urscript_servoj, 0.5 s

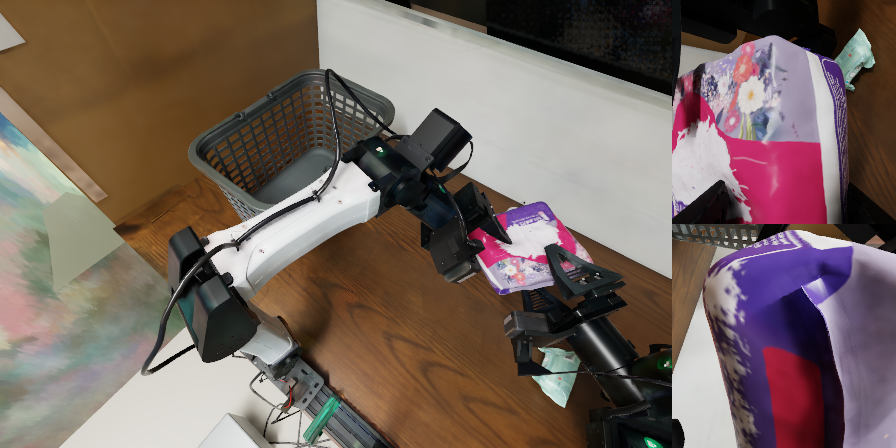R joints 18 69 42 26 -38 -95, 326 -31 322, 55 83 -3, -7 8 99, 97. L joints -14 80 83 -50 48 110, 305 46 332, 26 -82 -51, -45 36 -82, 53. Camera -30 69 755, 44 36 -83, 63 -78 0
servoj([0.3126, 1.2105, 0.7258, 0.4542, -0.6674, -1.6617]) # right
rq_move(2) # right
servoj([-0.2482, 1.4040, 1.4404, -0.8703, 0.8365, 1.9204]) # left
rq_move(116) # left

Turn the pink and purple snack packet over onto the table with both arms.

servoj([0.3132, 1.2142, 0.7319, 0.4543, -0.6603, -1.6522]) # right
servoj([-0.2482, 1.4040, 1.4405, -0.8725, 0.8365, 1.9204]) # left
rq_move(142) # left
